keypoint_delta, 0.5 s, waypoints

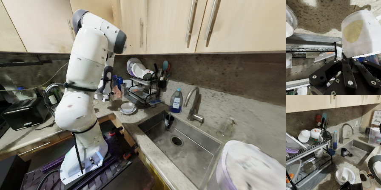R -342 389 880, 27 57 77, -91 -12 41, 8. Camera 561, 0 42 91, 100 -1 0

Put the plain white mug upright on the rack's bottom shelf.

R662448521590487420623489431
